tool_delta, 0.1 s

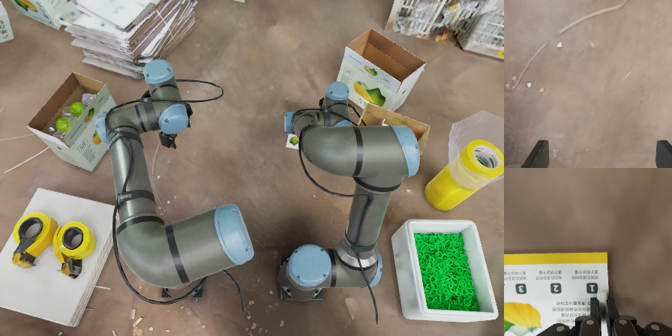R 280 1252 782, -1 100 0, 98 1 -22, 9. L -246 1008 647, 0 100 1, 43 0 90, 88. Camera 1269, -1 89 46, 100 1 0

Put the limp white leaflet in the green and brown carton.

R500500485500500500492 L500500500500500500499
